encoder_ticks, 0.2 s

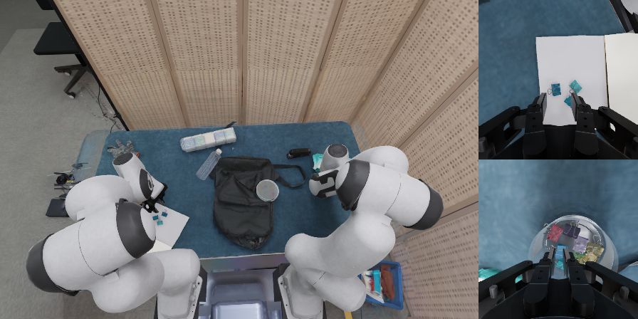R joints -44 13 19 -148 -40 163 147, 423 -418 52, 5 -16 -99, 0 99 -16, 12. L joints 8 -12 15 -163 1 139 94, 291 358 107, -16 -12 -98, -88 47 9, 34. Camera -96 2 1160, 51 0 -86, 0 -100 0
1552,2193,2267,366,1594,3898,3725,12,2142,1909,2217,195,2054,3635,3121,34

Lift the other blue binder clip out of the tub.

1621,2191,2199,369,1492,3910,3920,12,2142,1909,2217,195,2054,3635,3121,34
